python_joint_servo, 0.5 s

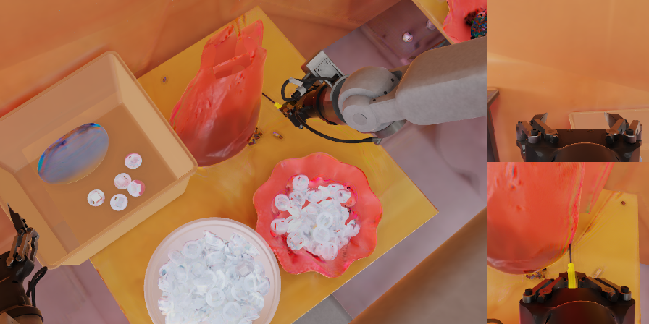R joints 4 23 -83 95 95 -10 20, 475 -340 61, 51 9 -85, 18 -98 0, 11. L joints 75 -75 -26 -115 -16 23 -2, 542 199 271, 96 -14 -25, -14 -99 2, 88. Camera 125 36 1138, 27 -21 -94, -62 -78 0
right.servo_j([0.069, 0.405, -1.455, 1.662, 1.651, -0.175, 0.347])
right.gripper.move(0.011)
left.servo_j([1.317, -1.304, -0.456, -2.014, -0.287, 0.398, -0.042])
left.gripper.move(0.088)

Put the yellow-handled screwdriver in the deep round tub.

right.servo_j([0.003, 0.126, -1.454, 2.091, 1.544, -0.153, 0.419])
right.gripper.move(0.000)
